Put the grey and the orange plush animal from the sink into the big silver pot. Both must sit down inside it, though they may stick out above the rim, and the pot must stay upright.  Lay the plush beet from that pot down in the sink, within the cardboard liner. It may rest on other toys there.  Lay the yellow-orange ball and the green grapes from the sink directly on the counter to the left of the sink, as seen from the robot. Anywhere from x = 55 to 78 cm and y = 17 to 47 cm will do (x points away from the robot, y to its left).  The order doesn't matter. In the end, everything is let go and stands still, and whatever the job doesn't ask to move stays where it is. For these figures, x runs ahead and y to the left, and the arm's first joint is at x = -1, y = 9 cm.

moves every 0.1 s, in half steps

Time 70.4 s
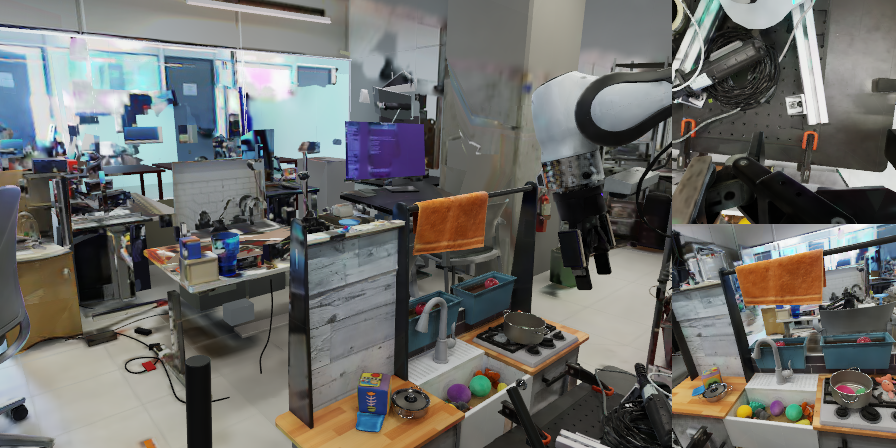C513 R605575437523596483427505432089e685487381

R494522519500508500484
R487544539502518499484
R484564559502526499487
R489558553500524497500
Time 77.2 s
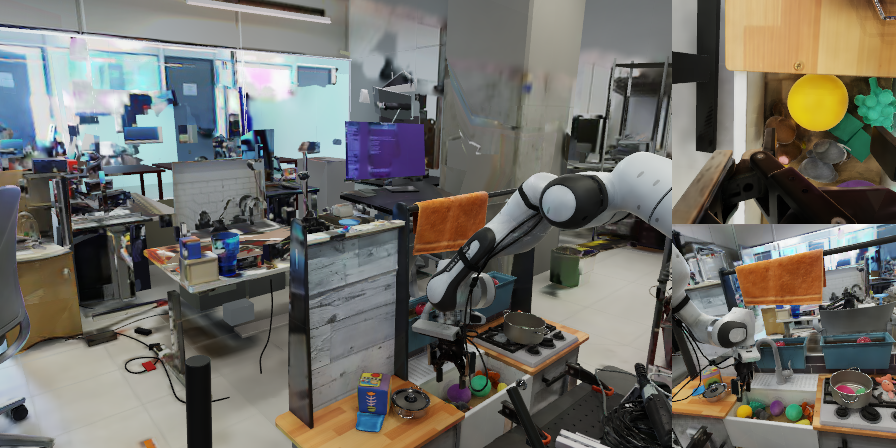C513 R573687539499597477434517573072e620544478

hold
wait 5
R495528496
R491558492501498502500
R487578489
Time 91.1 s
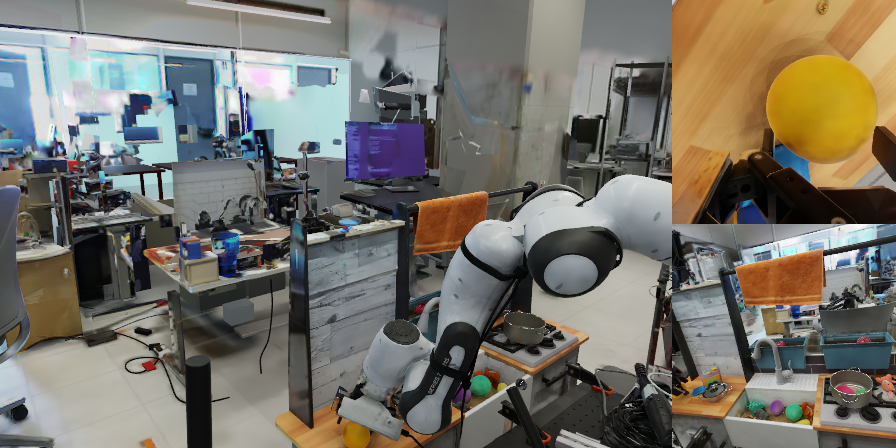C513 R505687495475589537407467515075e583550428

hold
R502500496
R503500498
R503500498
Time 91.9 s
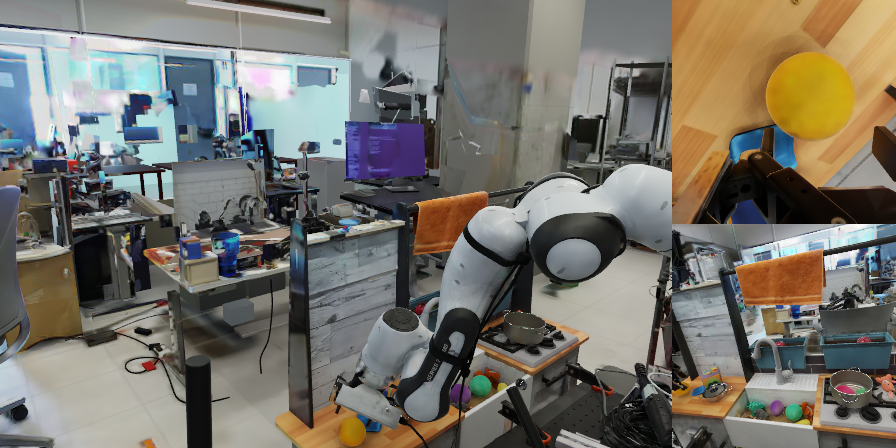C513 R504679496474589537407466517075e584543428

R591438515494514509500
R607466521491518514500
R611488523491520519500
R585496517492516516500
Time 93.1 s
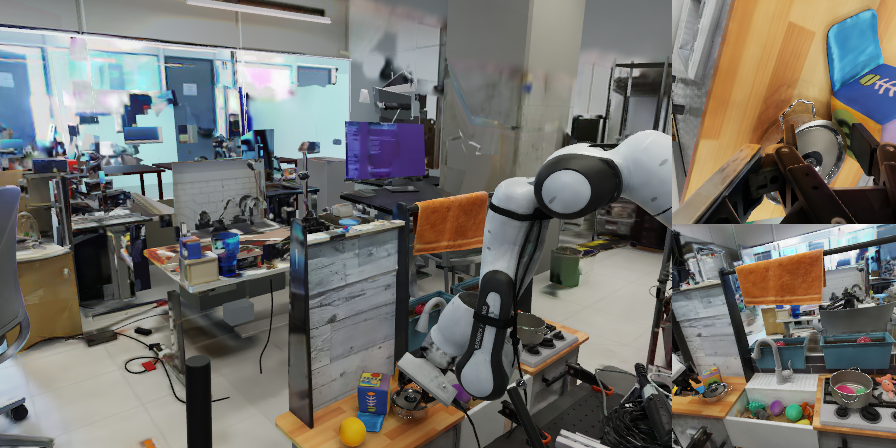C513 R539676506467588533422454544046e597529450

R565496549495518516500
R566496553494520519500
R571498560493524520500
R559498551496520518500
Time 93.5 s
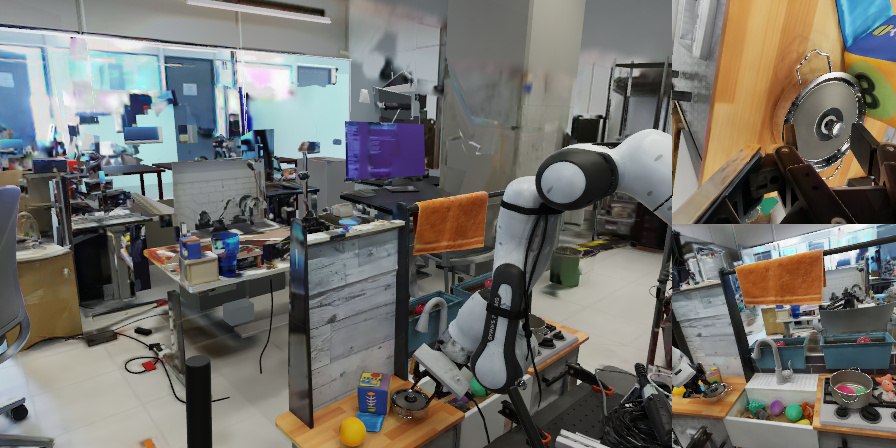C513 R548676513464587533429451551046e605529460

R560500558496522518500
R557502560494524519500
R561506567491526522500
R550508558493522518500
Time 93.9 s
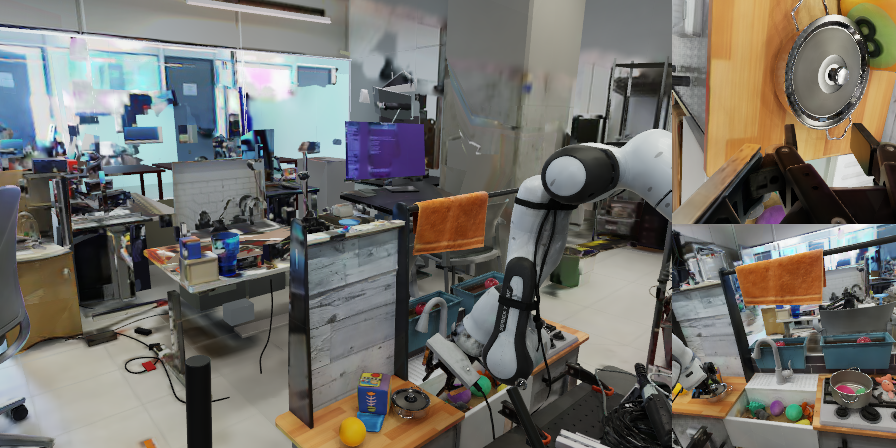C513 R556675521461586533437449559046e614530469

R553514565494522519500
R550518572494524519500
R551524579494526522500
R538524569496522518500
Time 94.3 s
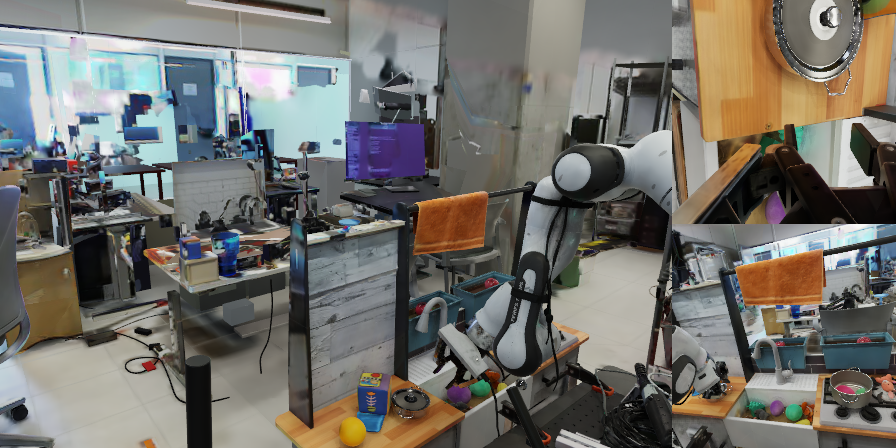C513 R564675529458585533446448566046e624531477

R532544571496522518500
R526562570494524519500
R519576570493524520500e560606555
R517570560496522518500
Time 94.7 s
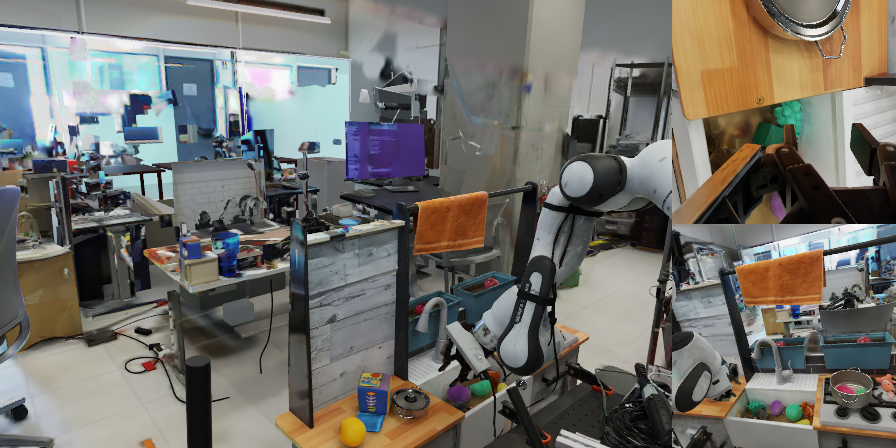C513 R568679536455583534455447572046e632537483

R511574549498518514500
R504574539500514510500
R497570530499510508500
R496564528500510507500e515580517
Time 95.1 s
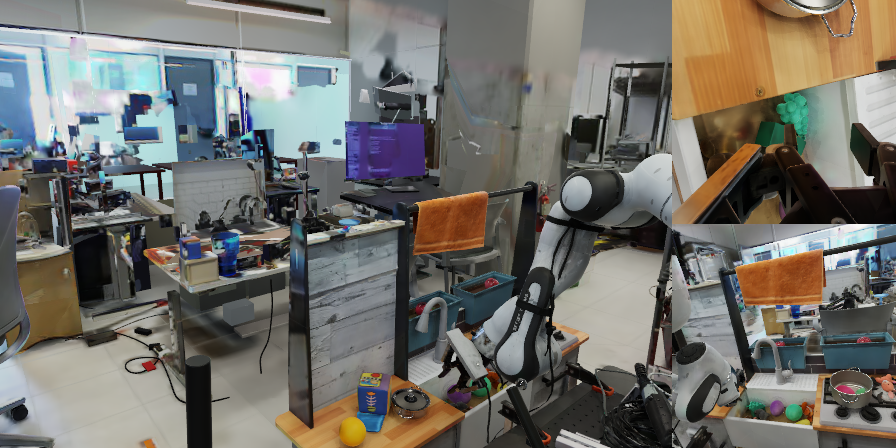C513 R568686540454582534460446574046e636546486

R501558524500510507500
R506554525501510504500
R513552525501510504500
R513550525501510502500
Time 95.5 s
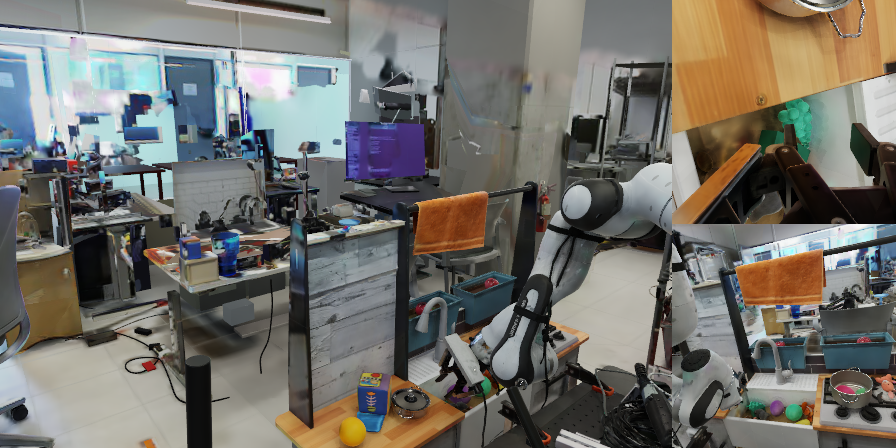C513 R567690541452581534462446575046e637551487

R514548522501510502500
R514548522501510502500
R514542519501508502500
R515538517500508500500
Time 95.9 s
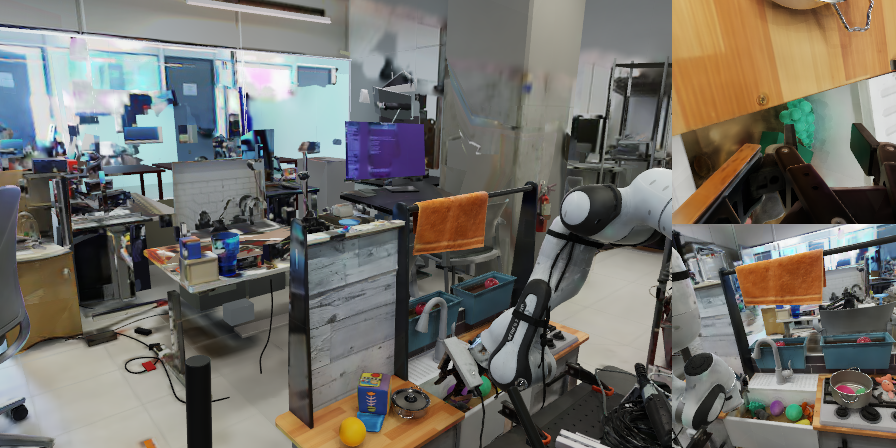C513 R567692542452580535463445575046e638554488

R516532515500508500500
R515530514500508500500
R517528513500508500500
R517530513500508500500
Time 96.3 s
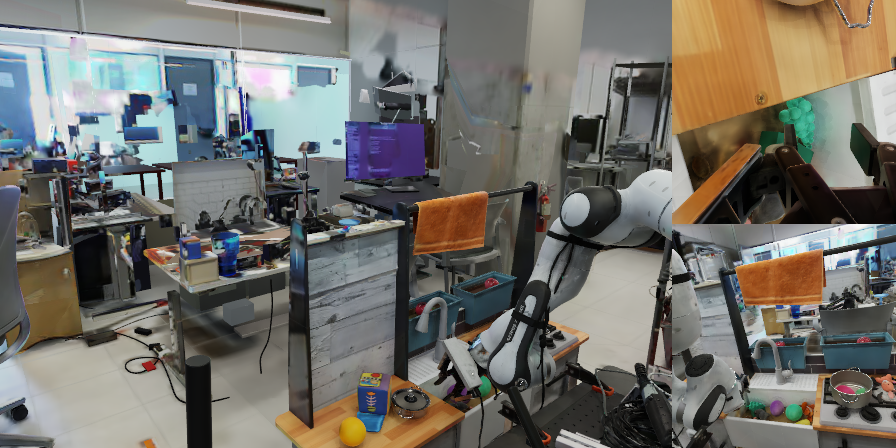C513 R567693542452580535464445576046e638556488

R515528511500506500500
R510520507
R504510505
hold
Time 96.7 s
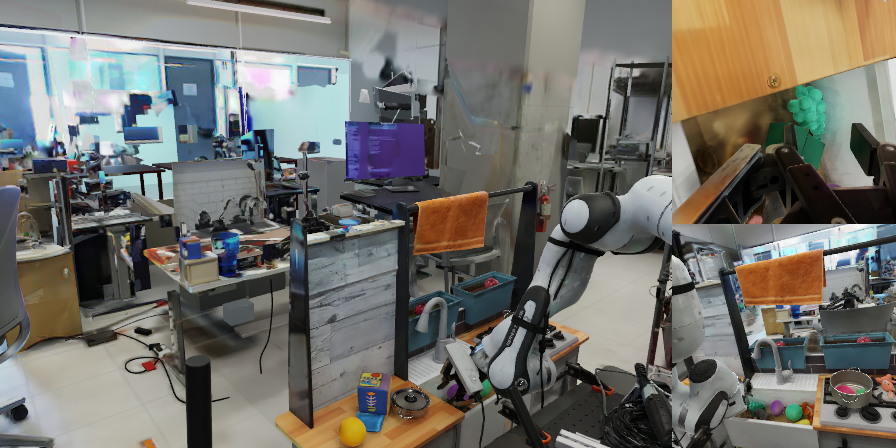C513 R569697543453581536465446577046e638559488

R497494502
R497492500
R502494499
R503494498
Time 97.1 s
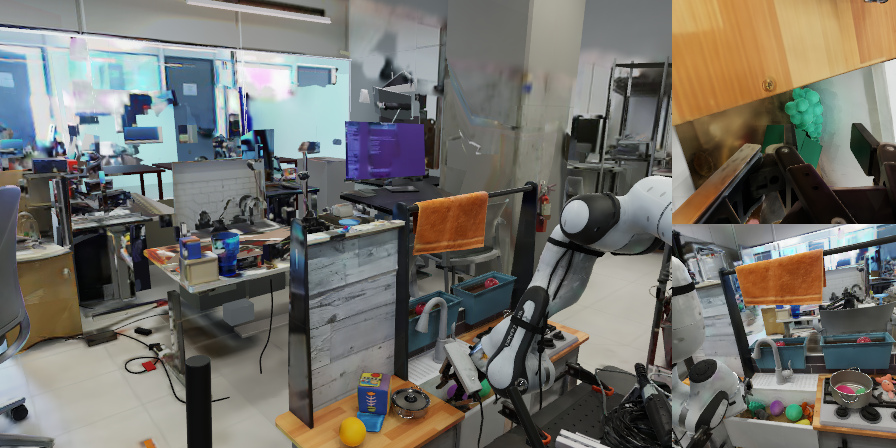C513 R568697544453580536466445576046e638559488

R503494498
R503496498
R503496498
R504498495
R504498495
R491524502
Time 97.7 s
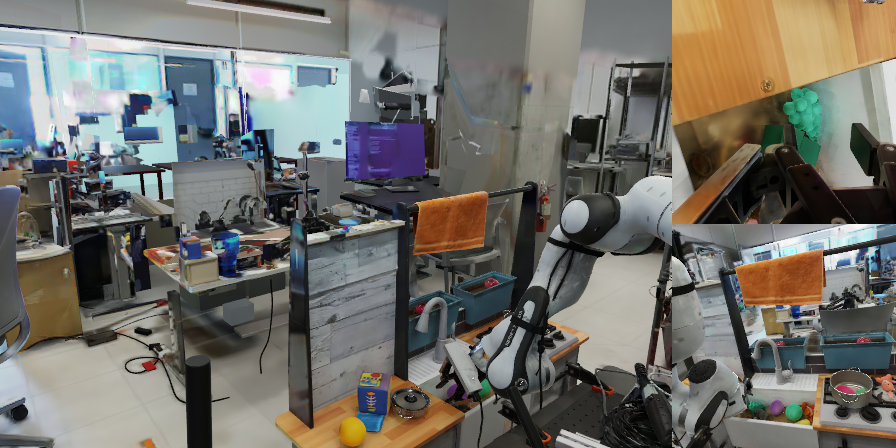C513 R568697544452580537466445576046e638560488

R482548509496500501500
R473564515
R465572520
R463568524
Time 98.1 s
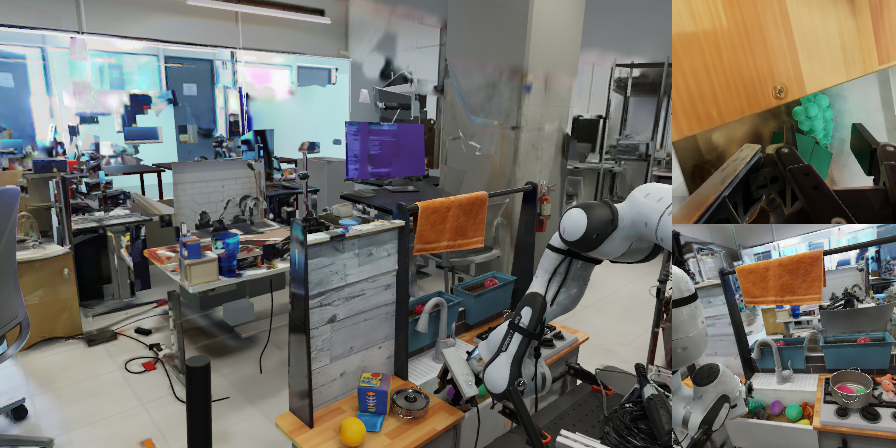C513 R566702545452580536466446577046e638564488

R465560526
R470558520
R475554513
R480550510
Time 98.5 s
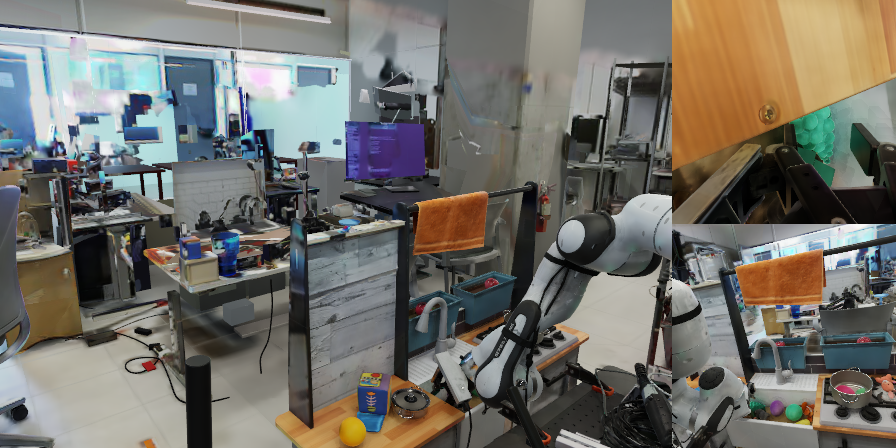C513 R563706547452580536467446577046e637571487

R481544511
R482542513
R479536513
R480530510
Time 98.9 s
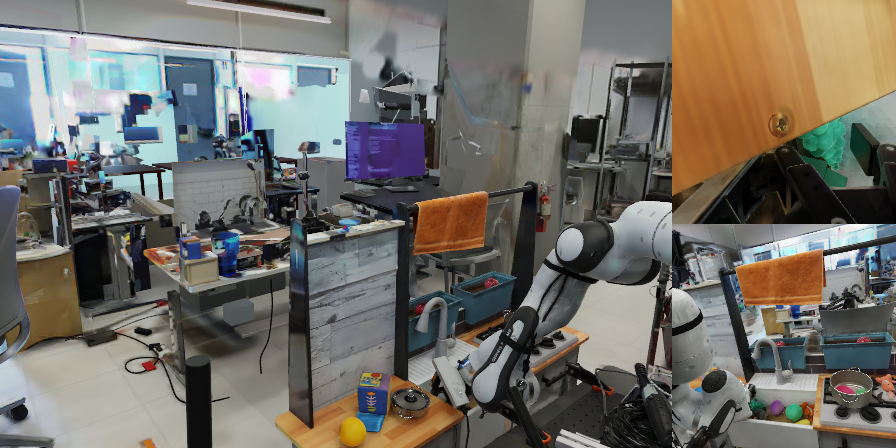C513 R562710548452580536467446577046e637575486

R482526509
R483522507
R486520505
R487518502
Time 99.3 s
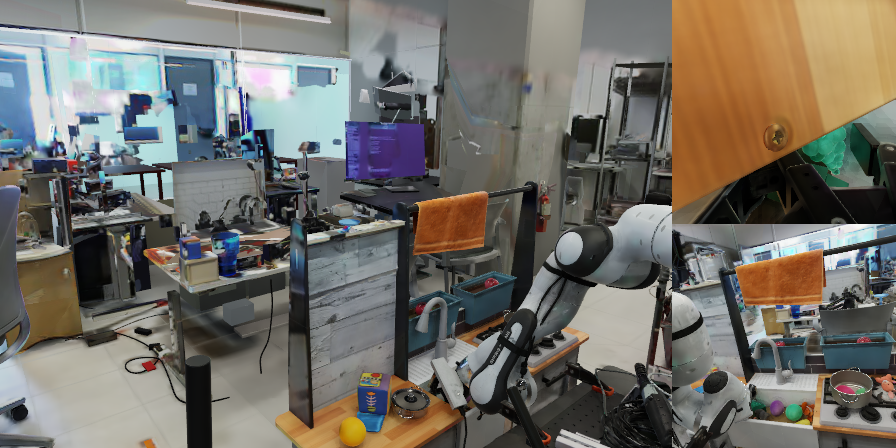C513 R561711549452580536468446577046e637577486

R488516501
R488516501
R488516501
R491514502
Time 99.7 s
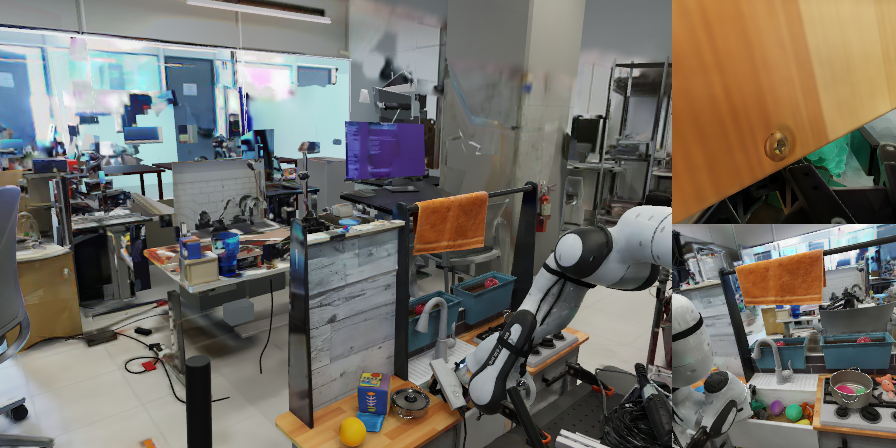C513 R561712549452580535466446577046e636578485

R493510500
R496506501
R497506500
R497506500
R497506500
R497506500
R497506500
R497506500
R497506500
R497506500
R497506500
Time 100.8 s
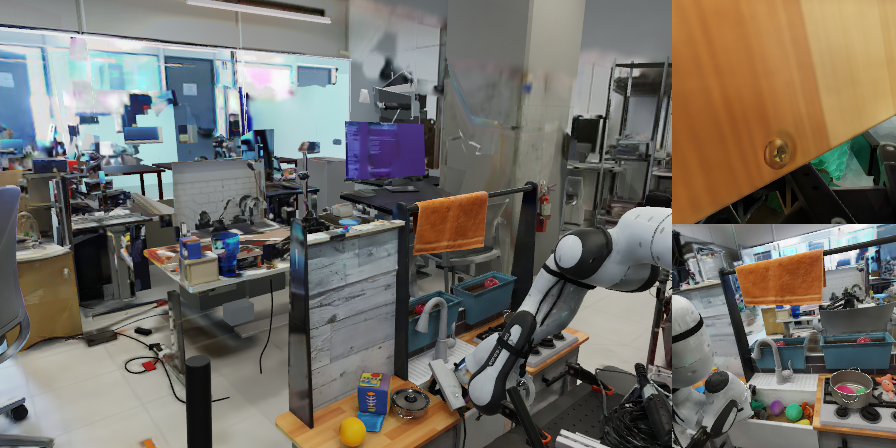C513 R560712549452580535466446577046e636578485

R497506500498500501460
R497506500498500501460
R497506500498502501460
R500504500498502501463
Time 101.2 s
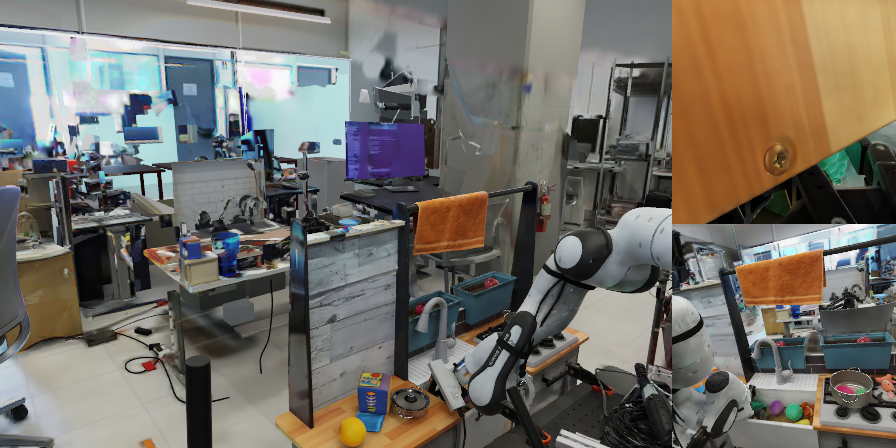C513 R560712549452580535465446576036e636578485

R500504500498502501463
R500504500498502501463
R500504500
R500504500
R500504500
R500504500
R504492499
R506478498
R514446495
R520416490
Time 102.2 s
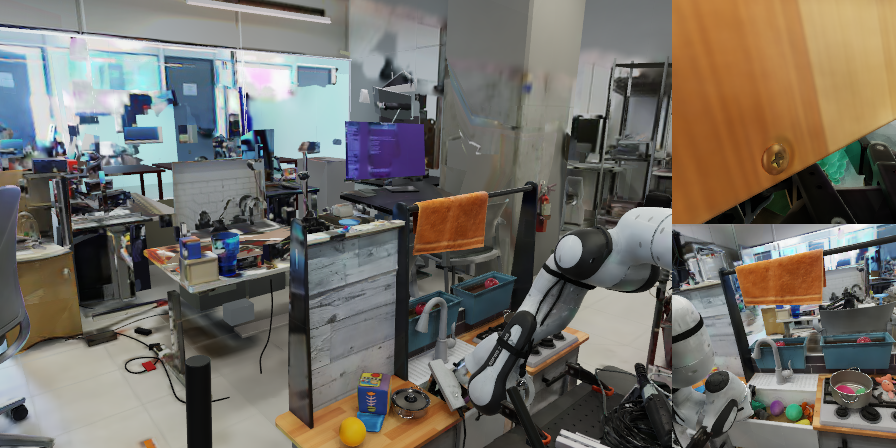C513 R560711549452580535465446576034e636577486

R531386488
R543366484498504501467
R544388485497504500467
R543418484497504500468
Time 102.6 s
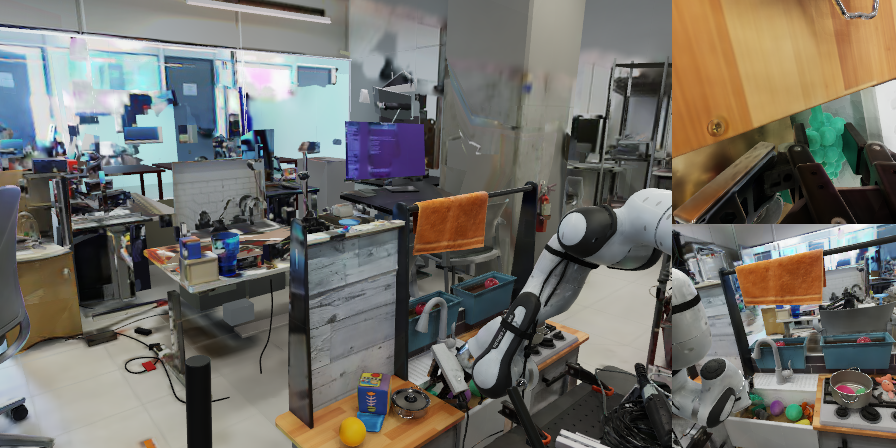C513 R561699549451580535465445576032e638566488

R537446483
R531464482
R527474483
R524478485
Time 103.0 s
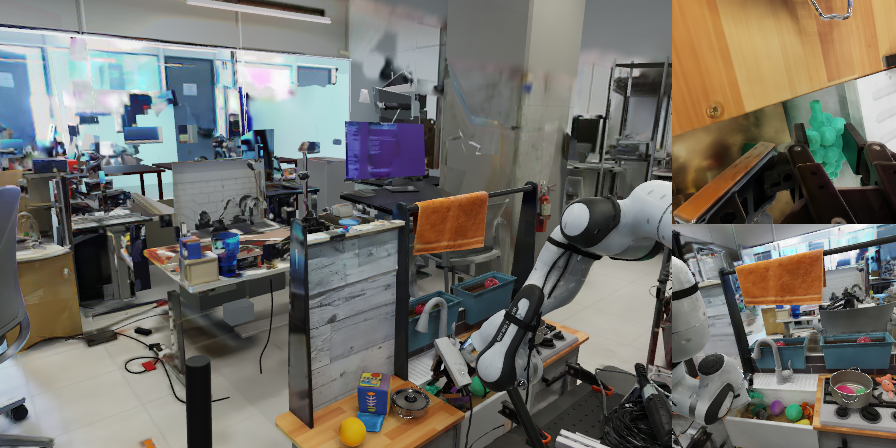C513 R563696549451579535466445576032e639561488

R522482486
R517490483
R510498480
R504504482
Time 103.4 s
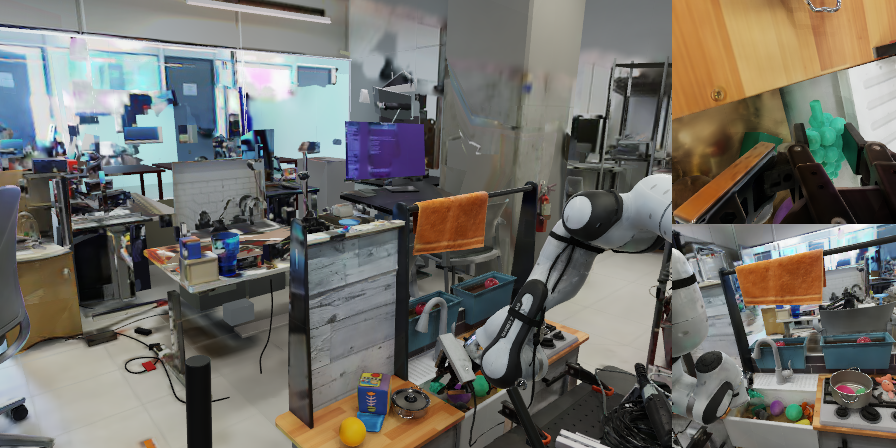C513 R565693548451580535467446577032e640558489

R499506488
R498506497
R497504502
R496504505
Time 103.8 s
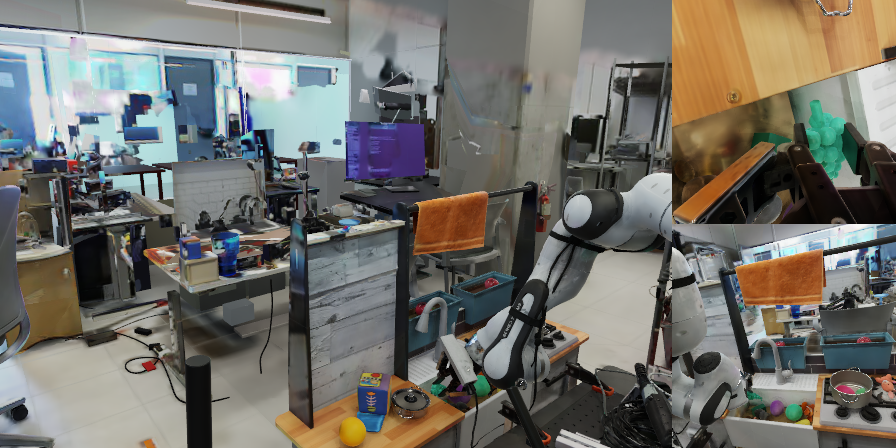C513 R566694546451580535467447578032e640557488

R495502506
R494502505
R494502505
R494502505
R494502505
R495504504
R497504502
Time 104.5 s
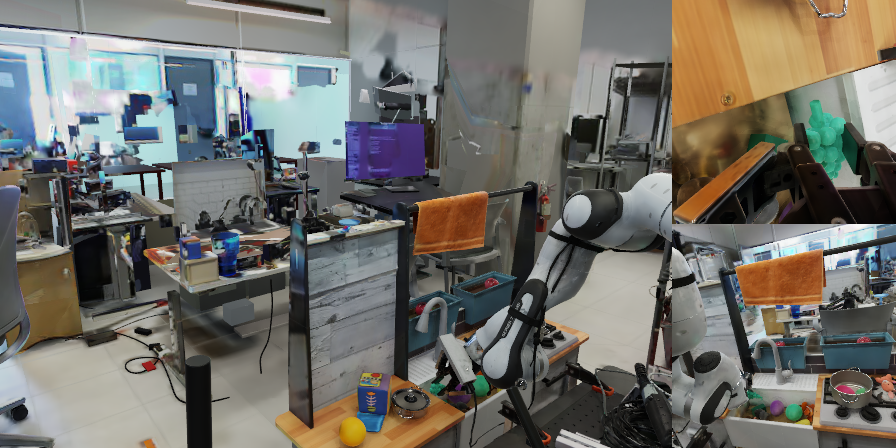C513 R565693547451580535467446577032e639557488

R498506501
R500506500
R502506499
R502506499
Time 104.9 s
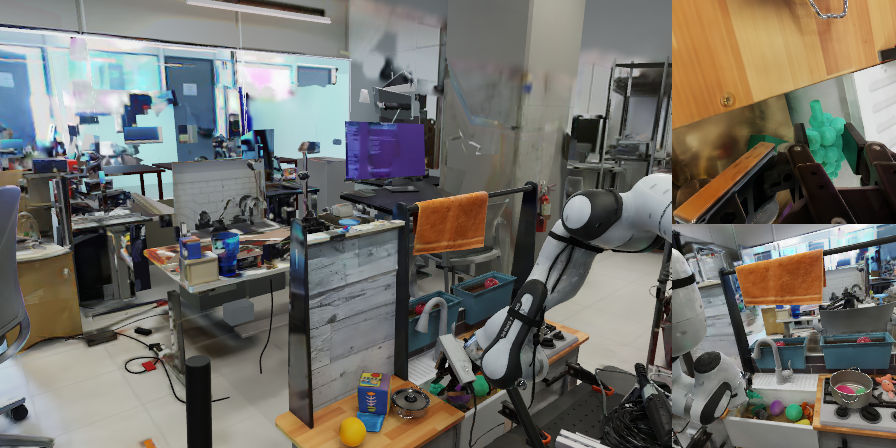C513 R565693547451580535467446577032e639558488

R501504502
hold
hold
hold
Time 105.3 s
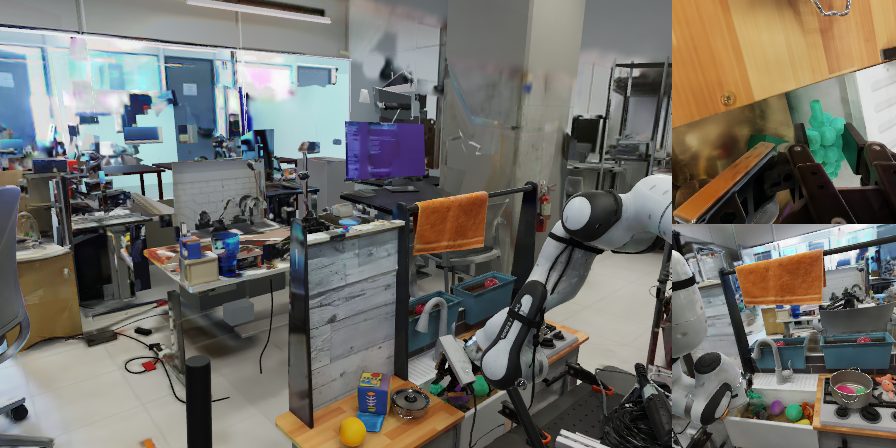C513 R565694547451580535467446577032e639558488

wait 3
R500454497499492496490
R499410496498484491490
R487372482498476487490
R477346465494468482490
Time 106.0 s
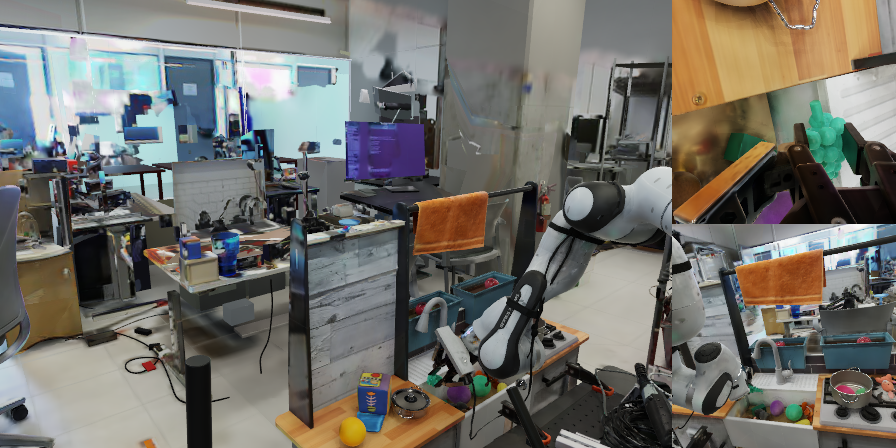C513 R562685549451580534461445574032e639551488

R466366440493468483490
R460396422493472483490
R458428412493476483490
R451454409495476484490
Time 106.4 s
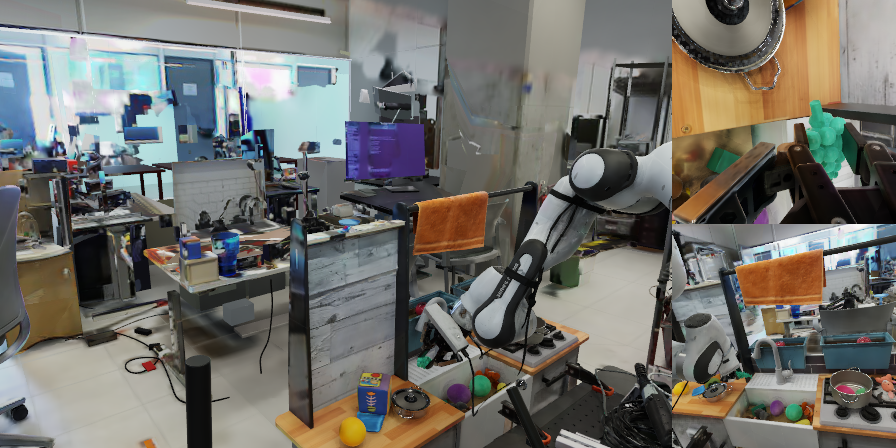C513 R553670542452584526449449569032e637536484

R443466413495478484490
R442468421497480485490
R468476446498488487490
R470474455498490487490
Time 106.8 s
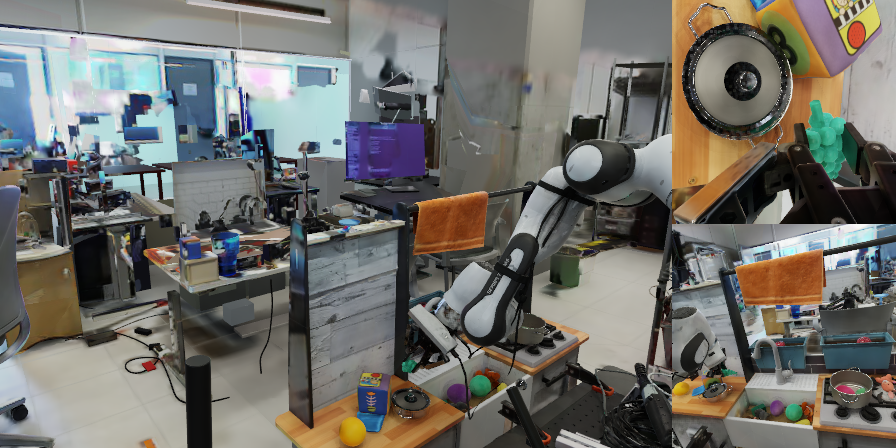C513 R542667532453586520439451563032e630532480

R465474456498490487490
R453470453497488485490
R464474464498492487490
R455472466499492488490
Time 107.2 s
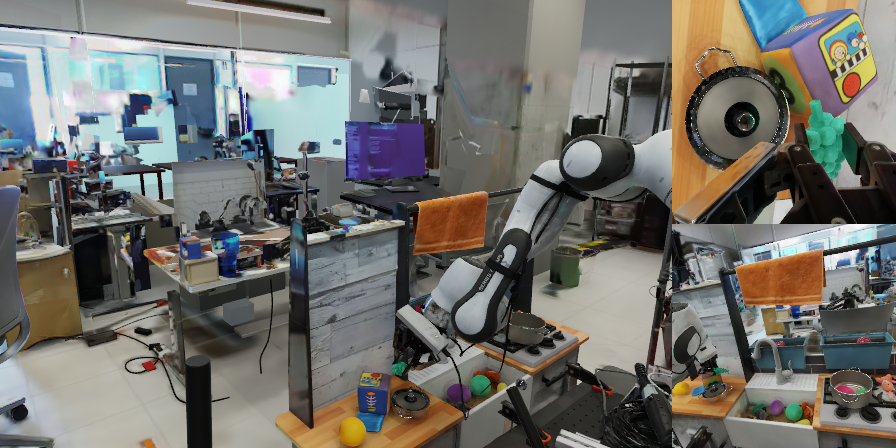C513 R534665525455588516433454558032e625529476

R448472466499492488490
R438472463498490487490
R455476473499494488490
R449474475499494488490e460480462
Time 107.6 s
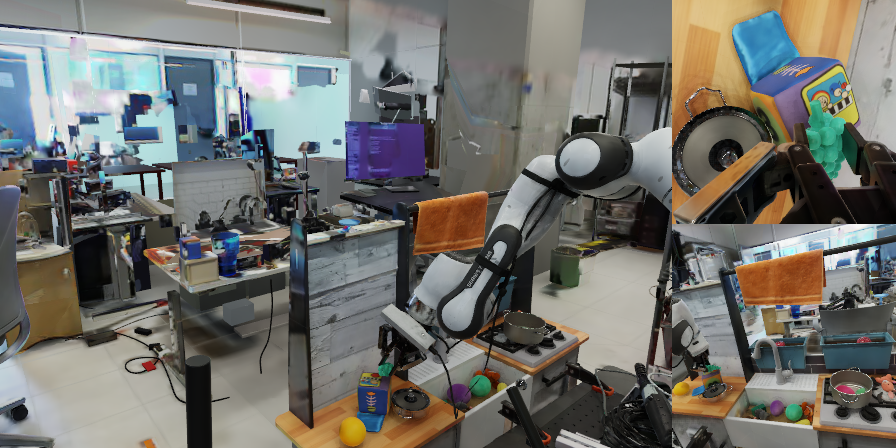C513 R525662520457589513428457554032e620528473

R444474474499492488490
R434472471499488486490
R450476479502490489490
R447476482502490489490
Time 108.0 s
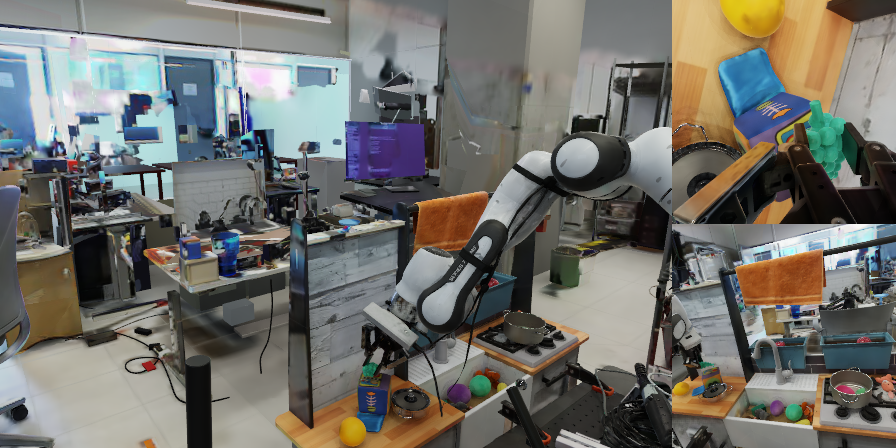C513 R514659515459591510424460550032e615528468

R445478483501488487490
R434476481501486487490
R449482488500490490490
R441502487500488490490
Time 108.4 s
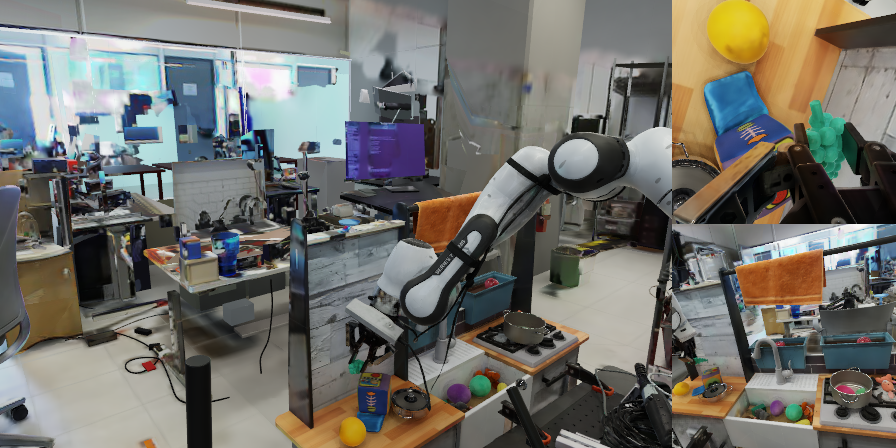C513 R506656511463593508419463545032e610528465

R435522486499486488490
R428536486499482488490
R440562492500484490490
R456582500500486493490
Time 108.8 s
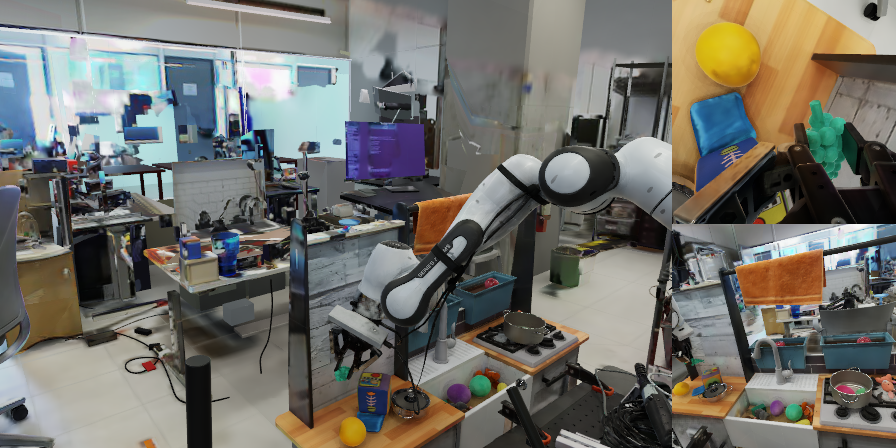C513 R497660507467594504414468539032e606535464

R472600508500488493490
R483580515501492494490
R490572517502494496490
R492562516502494496490
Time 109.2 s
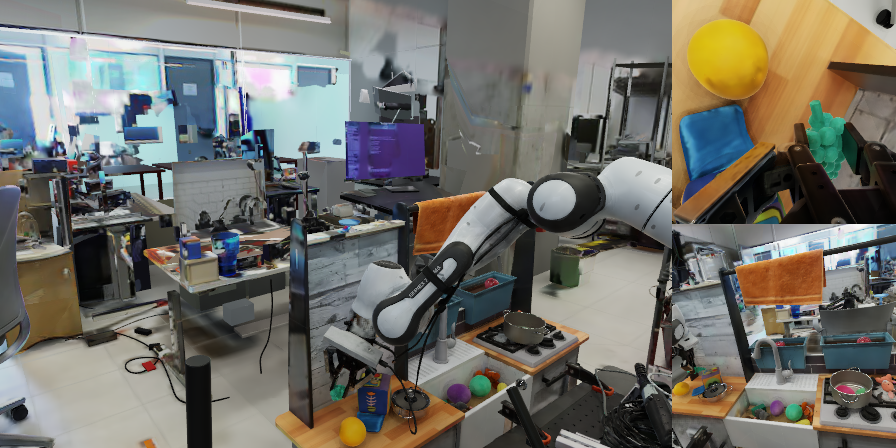C513 R495672507468595502412470536032e602546465

R495554514504494495490
R497550512504494495490
R497544512504494495490
R498532511504496495490
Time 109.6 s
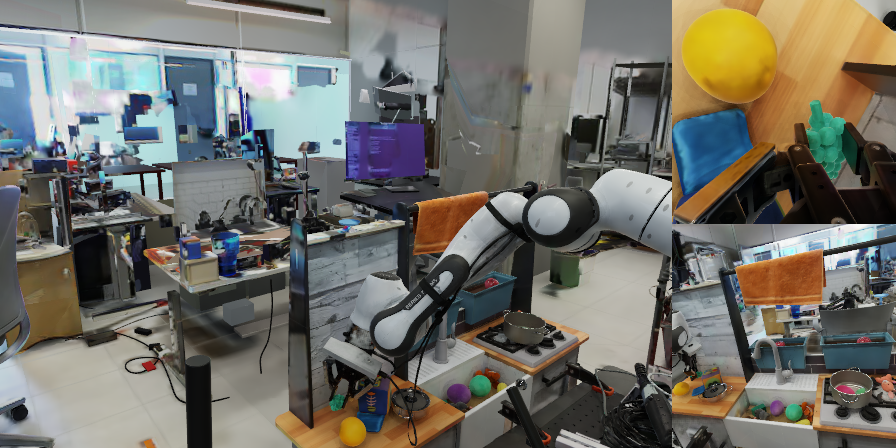C513 R495679508469595501411470534032e601553465

R498526511504496495490
R500522510504496495490
R500522510504498495490
R502524509
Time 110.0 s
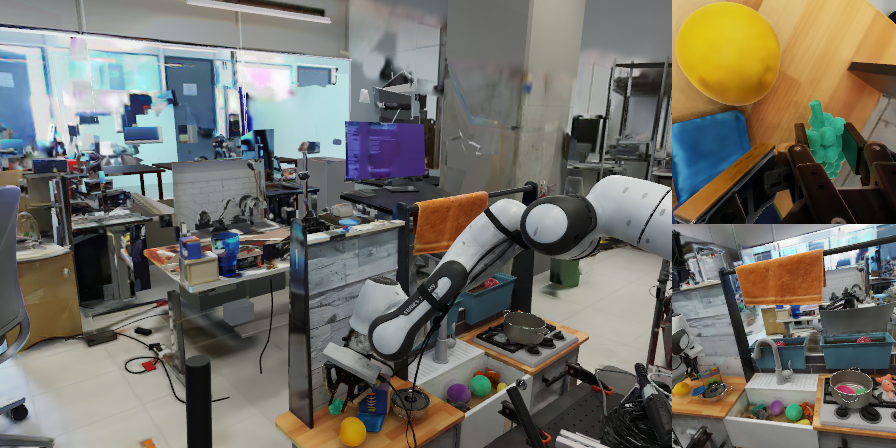C513 R494682508469595501411470534032e601556464

R502524509
R503522508
R504516509
R504510509505498496490
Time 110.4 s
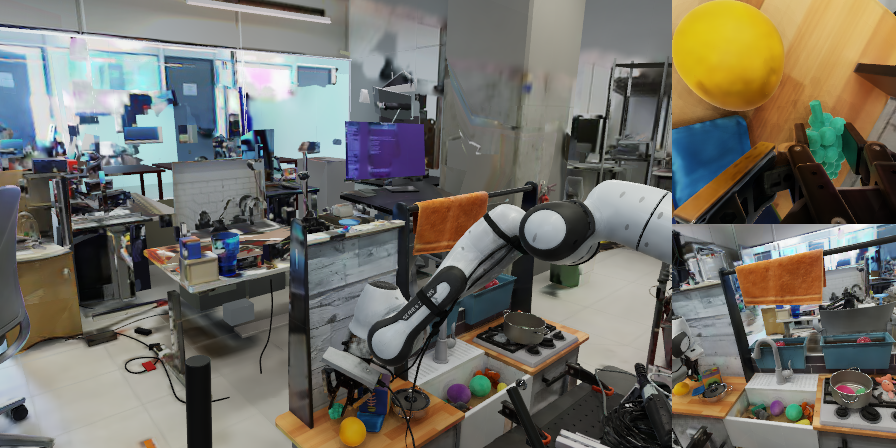C513 R494685508469595501411471534032e601559464

R504504509505498496490
R504502509505498496490
R504502509505498496490
R504502509505498496490
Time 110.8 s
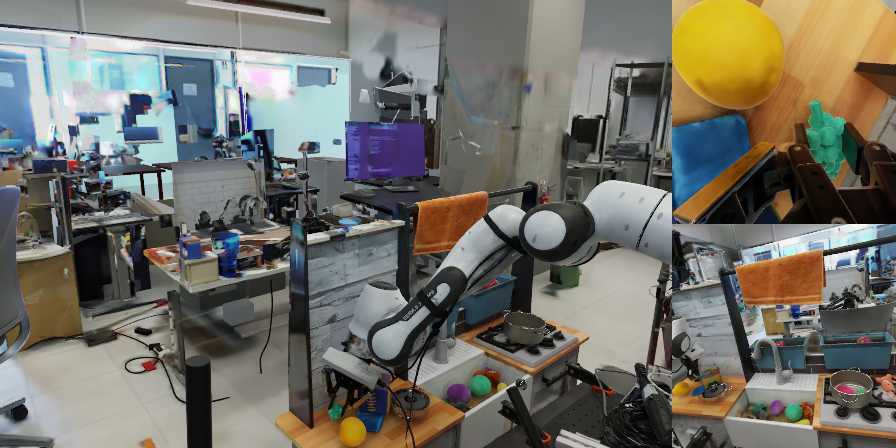C513 R494685508469595501411470533032e601559464

R503504508
R504504505
R502504503
R500502500
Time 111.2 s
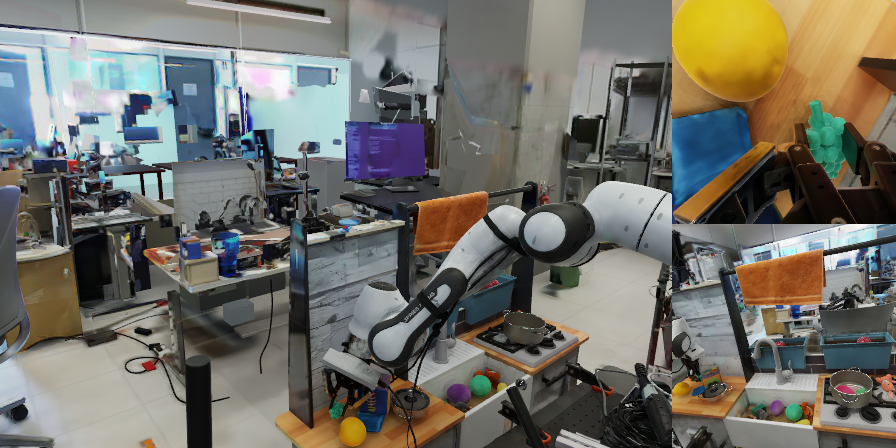C513 R495685509470595503410471532032e600560464

hold
hold
hold
hold
